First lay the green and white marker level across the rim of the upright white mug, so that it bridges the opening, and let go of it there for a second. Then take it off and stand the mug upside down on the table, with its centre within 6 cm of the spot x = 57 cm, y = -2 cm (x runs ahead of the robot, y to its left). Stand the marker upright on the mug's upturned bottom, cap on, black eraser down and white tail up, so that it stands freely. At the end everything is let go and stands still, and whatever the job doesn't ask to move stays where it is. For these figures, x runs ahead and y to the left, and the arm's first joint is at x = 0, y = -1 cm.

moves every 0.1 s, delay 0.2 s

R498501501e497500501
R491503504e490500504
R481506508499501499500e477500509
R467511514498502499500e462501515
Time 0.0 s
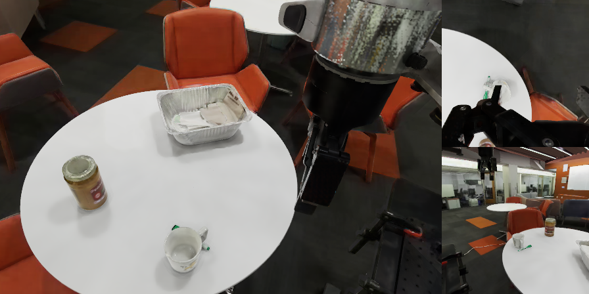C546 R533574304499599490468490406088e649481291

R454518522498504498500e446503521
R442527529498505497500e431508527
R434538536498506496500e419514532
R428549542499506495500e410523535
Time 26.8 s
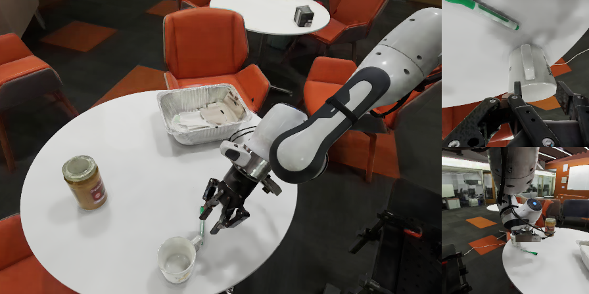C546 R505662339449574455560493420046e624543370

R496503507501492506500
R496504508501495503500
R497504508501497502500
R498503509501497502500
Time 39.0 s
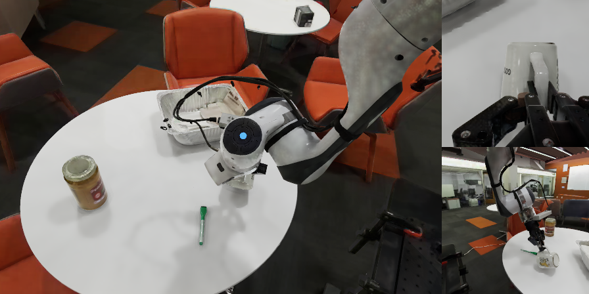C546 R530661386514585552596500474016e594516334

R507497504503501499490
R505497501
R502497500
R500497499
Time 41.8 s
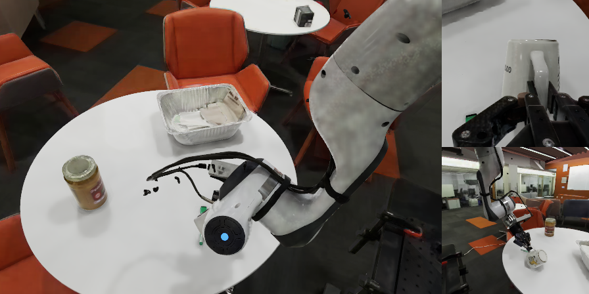C546 R526668366519567572597501474016e580525319

R495551482497503500490
R498549486496503499490
R499547488496503499490
R500544490496504499490
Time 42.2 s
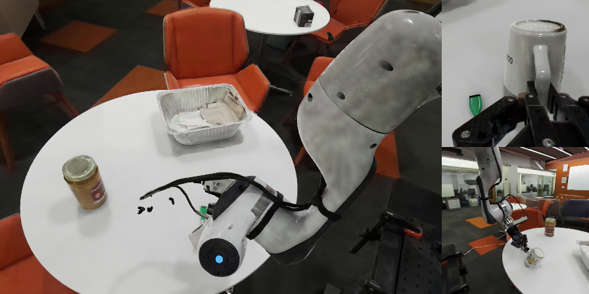C546 R524676360518567572597501475016e577530317

R500541491497504499490
R500539491497503500490
R501534492497503500490
R501529493497503499490
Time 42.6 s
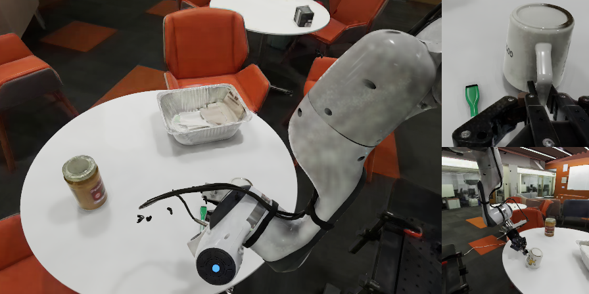C546 R523681359518568571597501474016e575534317

R501526494497503499490
R501523495497503499490
R501522495497503499530
R502522495497503499530
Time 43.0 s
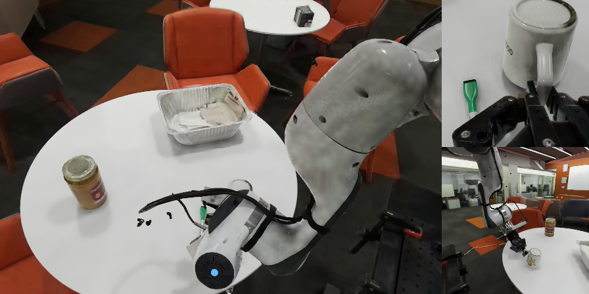C546 R523682359518568571597501474016e574537317

R502521494497503499529
R503517494497502499520
R502511495498502500510
R501504498
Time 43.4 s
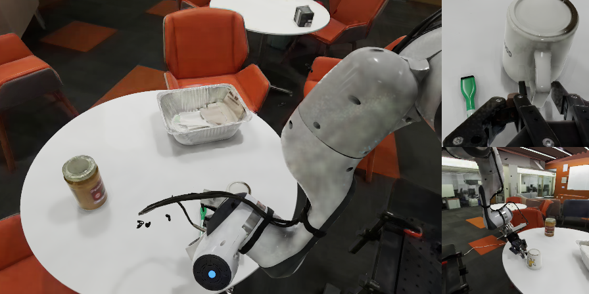C546 R523687358520568570596500473045e573539317

hold
R500496501
R501496500
R502496499
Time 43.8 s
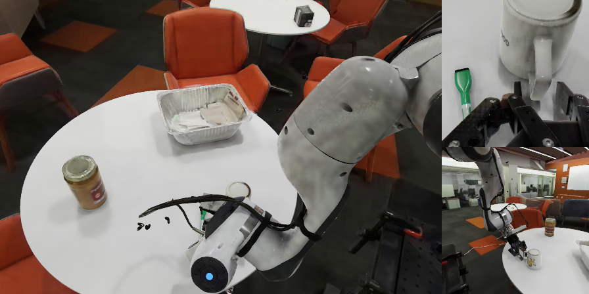C546 R523689358521569569596500471046e573541318

R502496499
R502496499
R501490495
R499483491
R498474485
R498466481
R499457481
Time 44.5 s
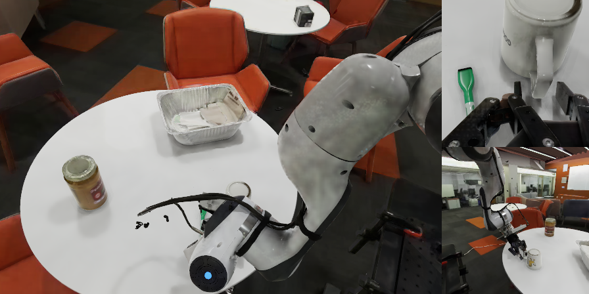C546 R522687356520570568596501471046e573539317

R501451481
R503445486501498497500
R504441490501498497500
R506440495501498497500
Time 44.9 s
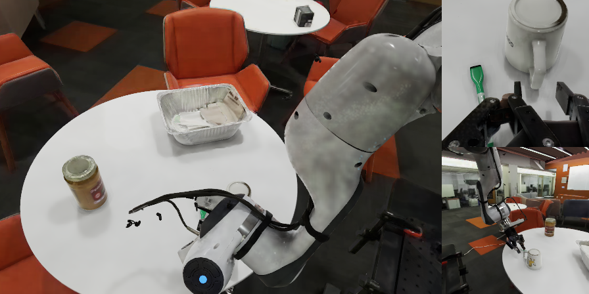C546 R519676350520570568595502470046e576532315

R507440499501498498500
R509447500501498498500
R510453500500498498500
R510468500500498497500
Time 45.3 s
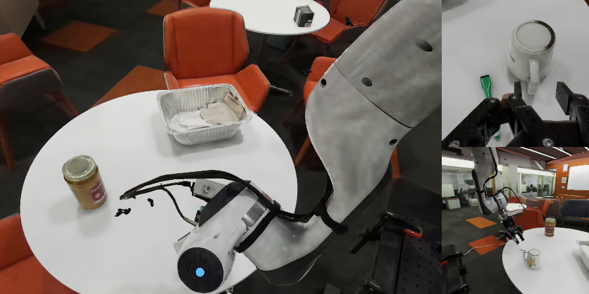C546 R519660349520570569596502471046e580521313

R509481501500499497500
R508491501
R506497501
R505498501
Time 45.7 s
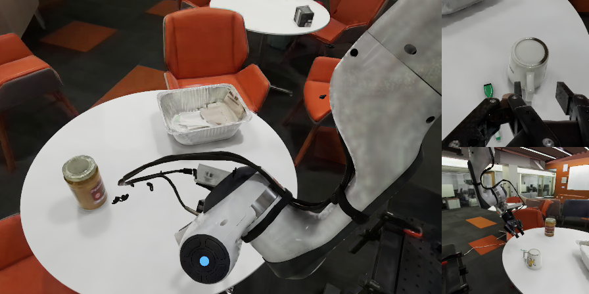C546 R520653349520570569596502471046e584515312

R504498501
R503498501
R501498500
R501497500
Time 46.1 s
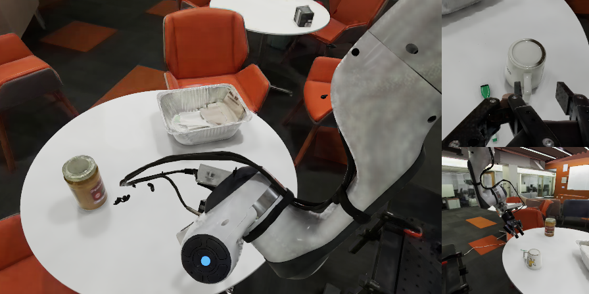C546 R521653349521569569596500471046e584515312

R500498500
hold
hold
hold
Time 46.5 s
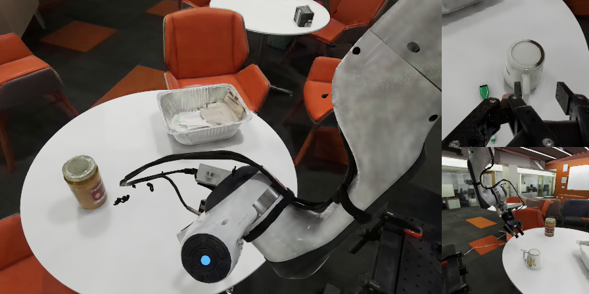C546 R521652349521569569596500472046e584515312

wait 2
R499505499498499500500e498502499
R496519497494498499500e493508497
R491537495488496498500e486517494
R482555497484494498500e478528489
R471566501482491499500e471539483
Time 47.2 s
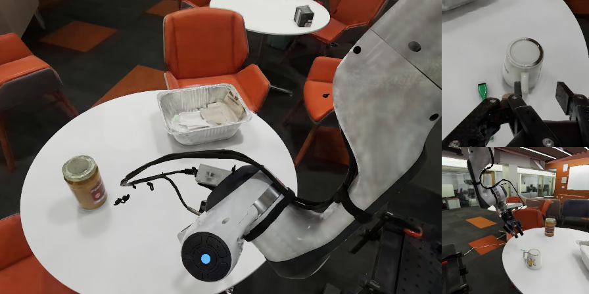C546 R521656348521574564596496473046e583517311

R457567508484487502500e466549478
R445560515488484505500e466553475
R438548520493483507500e469552473
R439535520497483508500e474547475
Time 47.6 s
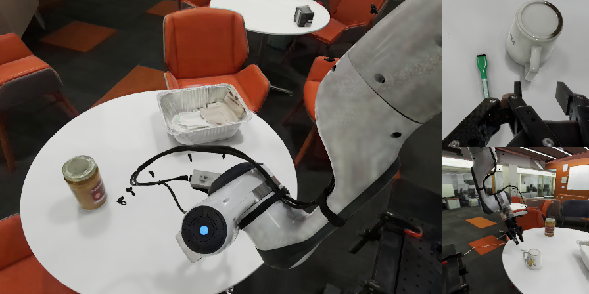C546 R514672349514585550598493484046e578523308

R449523516500486507500e480538479
R464516510501489505500e486528484
R476511505502493502500
R484509503502495501500
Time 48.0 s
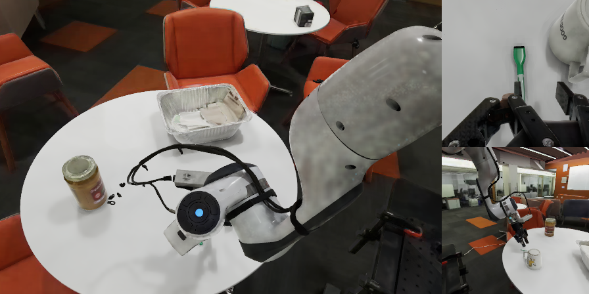C546 R503677353504587548600499493046e574530304

R487508502502496501500
R489508502502497501500
R490509502502497501500
R491508502502497501500
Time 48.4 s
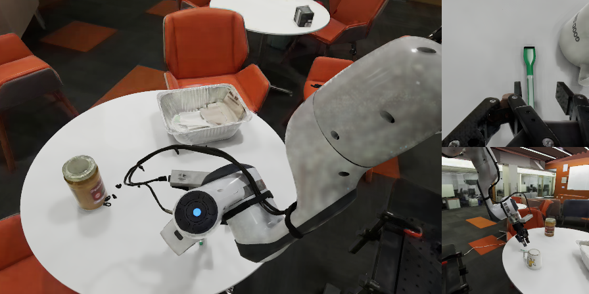C546 R501677353503587549600499496046e573533302

R493507501
R496504501
R498501501
hold
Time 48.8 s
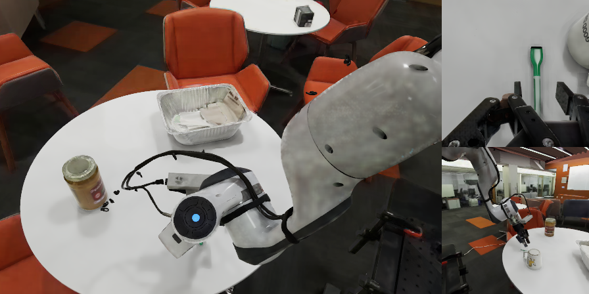C546 R499679353501586550600500498046e572535301

R501498500
R502498500
R502498499
R502498499
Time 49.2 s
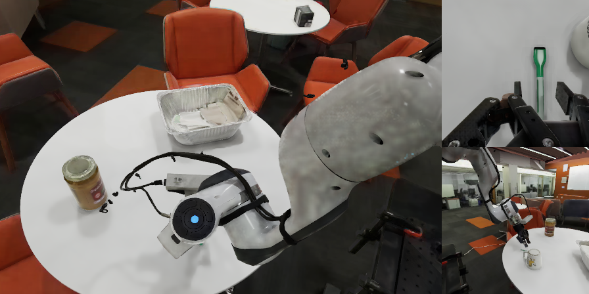C546 R499679354501586551600500498046e572536301

R502498499
R502498499
R502498499
R502498499
R505506501499501500490
R507513504499502500490
R508521506499502500493
R508528507
R506530506
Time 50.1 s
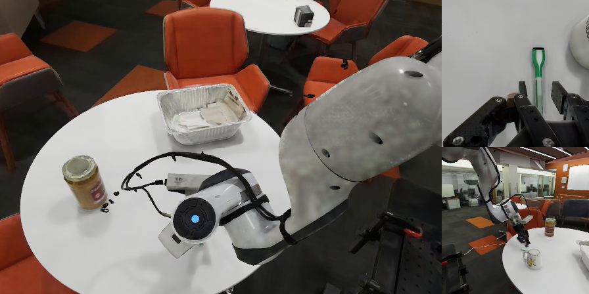C546 R500681355502586550600499498036e571537301

R503530505500502501500
R499525504
R495520503
R493514503
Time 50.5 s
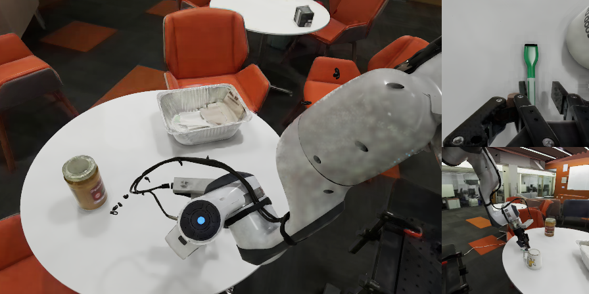C546 R503687355503587549600498497036e570539302

R493510503
R494508503
R495507503
R495507503501501501464
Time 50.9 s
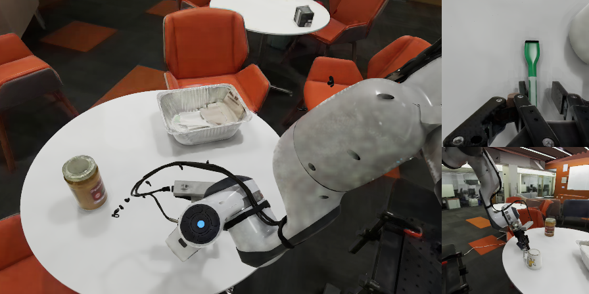C546 R503689355503587549600499497036e570542302

R496507503501501501464
R497506502501501501468
R498504502501500500478
R499501501500500500489
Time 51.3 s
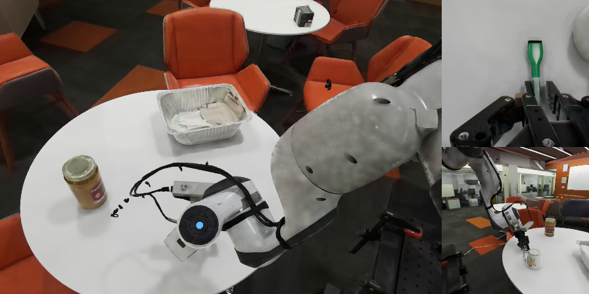C546 R502690356502587550600500496011e569543302

R500501500500500500491
R501501500500500500491
R502501499500500500491
hold
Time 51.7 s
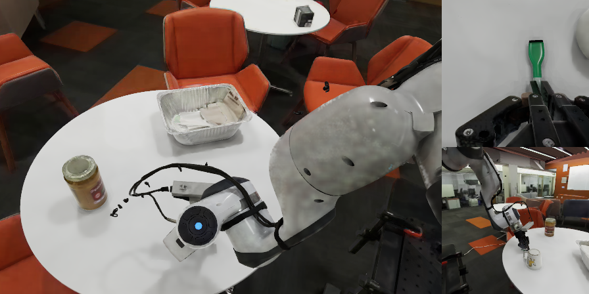C546 R501690356502587550600501495009e570543304

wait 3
R502494499
R502487499
R502476499495500500491
R502464499492500500491
R504452499484500500491
R507443498478499500491
R512438499473498500491
R517436500471498500491
R522438500470497499491
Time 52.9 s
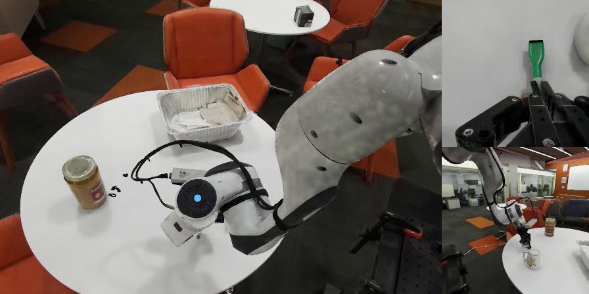C546 R499682358501593536600502494009e575535314

R526441499470497499491
R528445499470496499491
R528448498470495500491
R528452499471495501491
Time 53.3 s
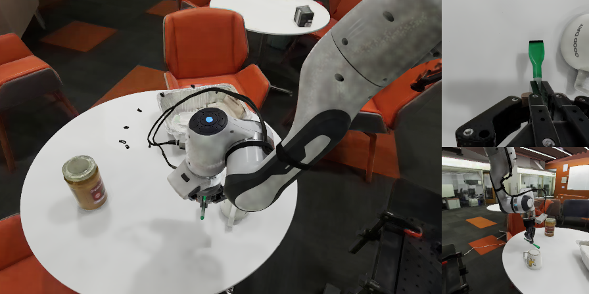C546 R504667362500600504600501491009e588525333

R527455499471495501491
R526459500471495501491
R523462501471495502491
R518466502471495503491
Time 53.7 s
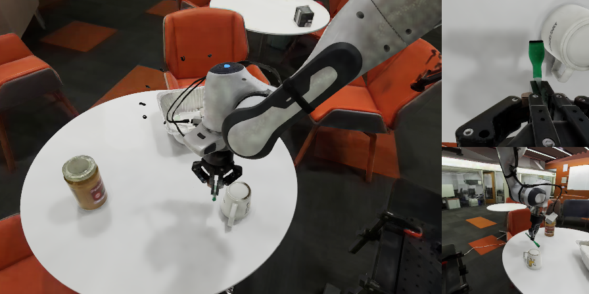C546 R513658365499597476600499491009e600522346

R515472503470495504491
R512479504469495505491
R510484505469496505491
R509487506469496506491
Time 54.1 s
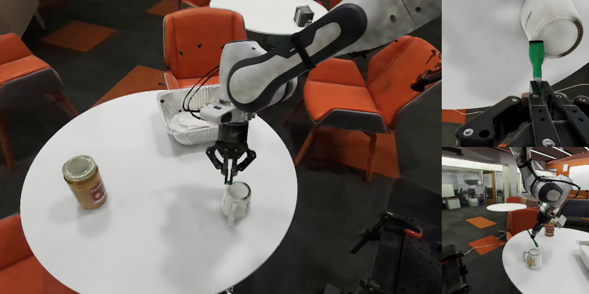C546 R519652367499589454600497492009e607525353

R506488507470497506491
R501488505476497506491
R499488504479497506491
R498486503482497506491
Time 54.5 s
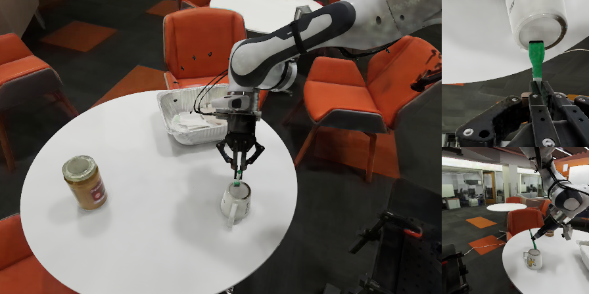C546 R525651370498573432600495492009e610535361

R498484502483497506491
R499484503485497506491
R500483504485497506491
R501483504485497506491
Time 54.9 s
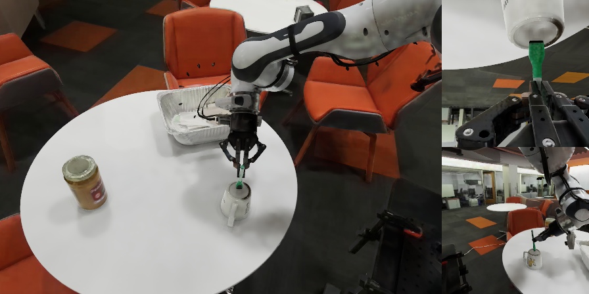C546 R527652371498561421600495493009e610547365

R501483504486498507491
R498484503490498507491
R497484502493498506491
R496483501495497506491
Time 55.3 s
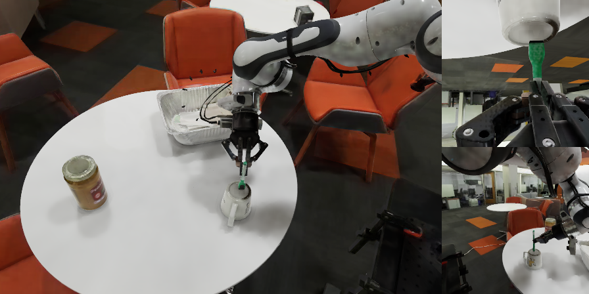C546 R528652373497554416600495493009e610553366

R496482499496497505491
R496482499497497505491
R497482498497497505491
R498485499498497504491
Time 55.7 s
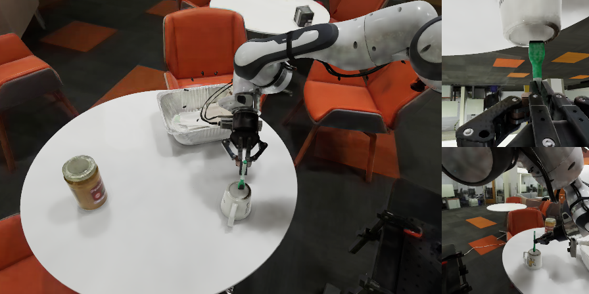C546 R528651373496552415600496493009e610556367

R500490499499498503491
R501495500
R502498499
R502499499
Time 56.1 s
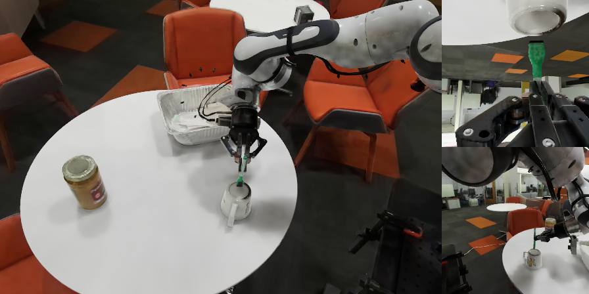C546 R527648373496550414600500495009e610556367

R502499499
R502499499
R502499499
R502500499
R502500499
R502500499
R502500499
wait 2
